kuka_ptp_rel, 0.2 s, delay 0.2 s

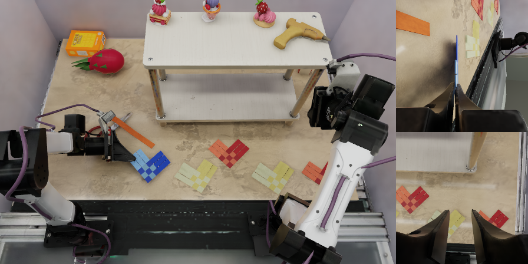R joints -32 55 74 -63 -24 -21, 225 -375 293, 76 0 -65, -1 -100 0, 32. L joints 2 97 34 -10 68 3, 227 152 55, 13 -93 -35, -30 -37 88, 1. Camera -159 -32 956, 46 -4 -89, -6 -100 1

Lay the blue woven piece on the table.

R: GRIP(31.2)
L: PTP_REL {A1 0.11, A2 0.59, A3 -0.16, A4 0.57, A5 0.23, A6 0.17}
L: GRIP(0.0)
